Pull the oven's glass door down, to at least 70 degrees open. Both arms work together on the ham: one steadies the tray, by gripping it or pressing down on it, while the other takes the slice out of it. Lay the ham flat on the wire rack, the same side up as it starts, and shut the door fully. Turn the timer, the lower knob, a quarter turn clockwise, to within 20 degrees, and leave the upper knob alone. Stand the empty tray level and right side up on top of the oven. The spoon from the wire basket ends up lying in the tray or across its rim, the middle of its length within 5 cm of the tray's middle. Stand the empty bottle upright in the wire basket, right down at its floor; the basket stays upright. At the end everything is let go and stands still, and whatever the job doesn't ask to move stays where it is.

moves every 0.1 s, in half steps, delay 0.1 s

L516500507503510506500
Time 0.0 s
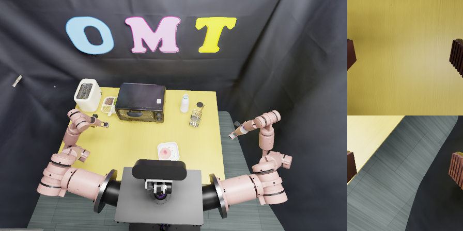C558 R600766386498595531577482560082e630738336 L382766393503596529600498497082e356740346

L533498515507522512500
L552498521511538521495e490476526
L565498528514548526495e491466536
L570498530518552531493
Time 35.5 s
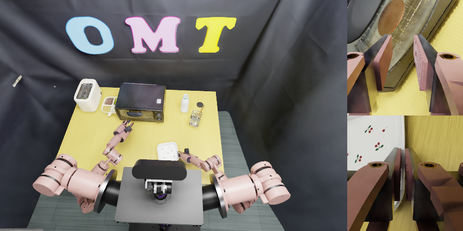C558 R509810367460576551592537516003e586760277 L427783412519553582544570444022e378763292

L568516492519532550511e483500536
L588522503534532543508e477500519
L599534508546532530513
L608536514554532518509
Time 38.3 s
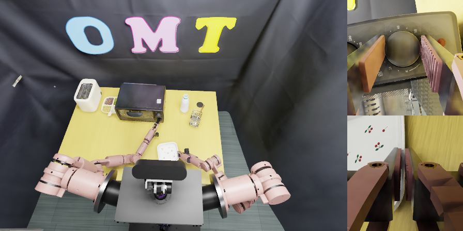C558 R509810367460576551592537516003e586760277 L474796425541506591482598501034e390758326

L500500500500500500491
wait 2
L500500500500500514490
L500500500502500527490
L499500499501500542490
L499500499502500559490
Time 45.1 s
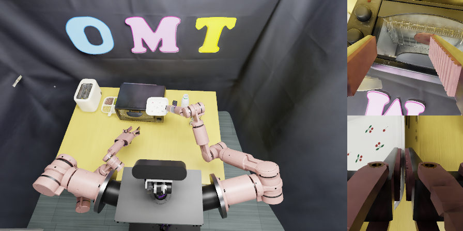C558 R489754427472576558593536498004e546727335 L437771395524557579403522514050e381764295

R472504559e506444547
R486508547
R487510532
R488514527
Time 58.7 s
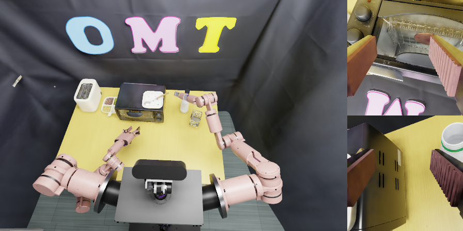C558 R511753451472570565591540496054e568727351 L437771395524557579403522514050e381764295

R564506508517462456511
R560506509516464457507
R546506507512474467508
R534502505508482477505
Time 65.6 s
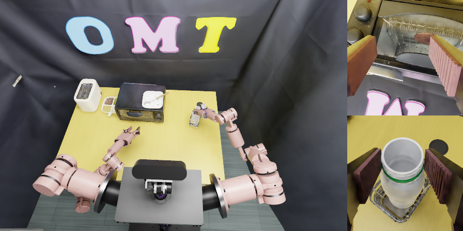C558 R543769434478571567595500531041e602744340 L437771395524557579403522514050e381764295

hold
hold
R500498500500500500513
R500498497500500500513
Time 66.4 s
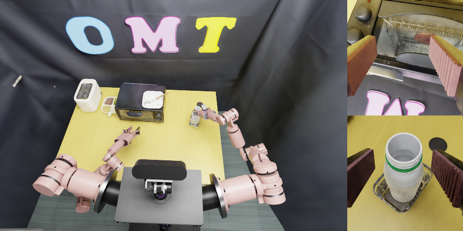C558 R544765429478571566595500531055e603743341 L437771395524557579403522514050e381764295

R520432447501500499508
R518432448501500499506
R514446461501500501506
R510460471
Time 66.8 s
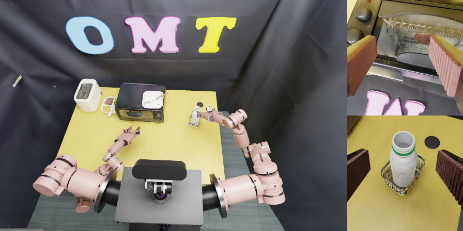C558 R547752418478571566595500532063e605740344 L437771395524557579403522514050e381764295

R505480486
R501492499
hold
hold
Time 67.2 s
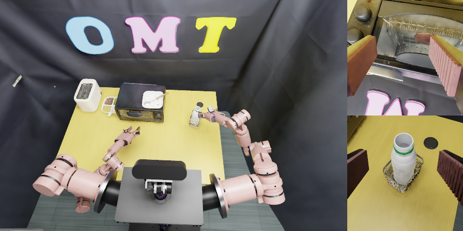C558 R548748415477571567595500532065e606738346 L437771395524557579403522514050e381764295

hold
hold
hold
hold
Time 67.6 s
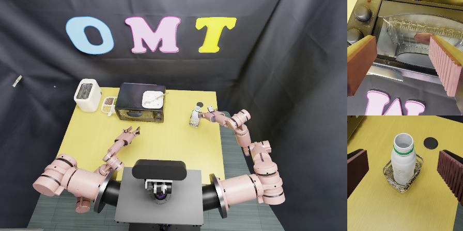C558 R548748415477571567595500532065e606738346 L437771395524557579403522514050e381764295

hold
hold
hold
hold
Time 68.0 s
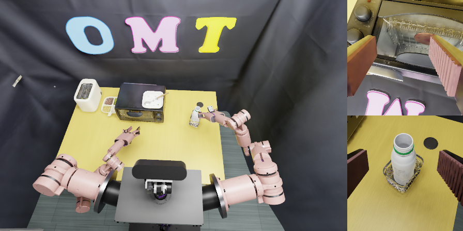C558 R548748415477571567595501532065e606738346 L437771395524557579403522514050e381764295

hold
hold
hold
hold
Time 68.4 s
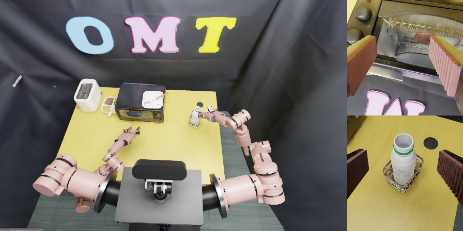C558 R548748415477571567595501531065e606738346 L437771395524557579403522514050e381764295

done
